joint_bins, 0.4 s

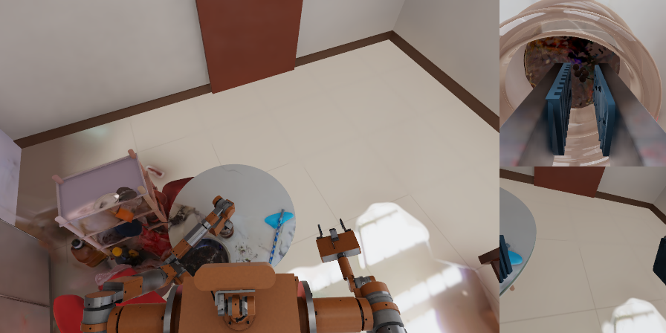R joints 70 -69 -85 -119 14 29 -9, 391 -382 258, 94 2 -35, 13 -95 29, 88. L joints -113 -105 132 -72 -6 99 79, 467 108 90, -1 1 -100, -83 56 2, 13. Camera -81 -42 1470, 55 1 -83, -3 -100 -2

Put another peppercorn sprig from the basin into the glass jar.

128 128 128 128 128 128 128 255 126 127 127 95 127 162 125 54
